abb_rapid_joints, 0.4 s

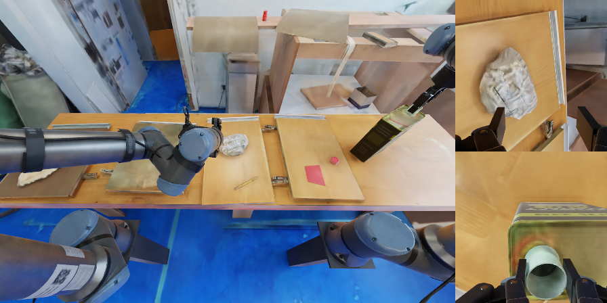R joints -110 -96 -89 -85 90 128, 455 -760 296, 0 0 -100, -50 86 0, 35. L joints -137 -90 -128 -14 116 -121, 351 43 234, 70 -11 -70, 69 -10 71, 66. Camera -113 2 761, 59 1 -81, 1 -100 0
T_ROB_R: MoveAbsJ [-110.5,-95.8,-89.4,-84.7,90.0,128.5], vmax, fine, tool0;
T_ROB_R: g_MoveTo 34.9;
T_ROB_L: MoveAbsJ [-137.3,-89.7,-128.0,-14.1,116.2,-120.9], vmax, fine, tool0;
T_ROB_L: g_MoveTo 65.6;

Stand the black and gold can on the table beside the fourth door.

T_ROB_R: MoveAbsJ [-112.6,-97.6,-91.1,-81.2,90.1,126.4], vmax, fine, tool0;
T_ROB_R: g_MoveTo 0.1;
T_ROB_L: g_MoveTo 65.4;
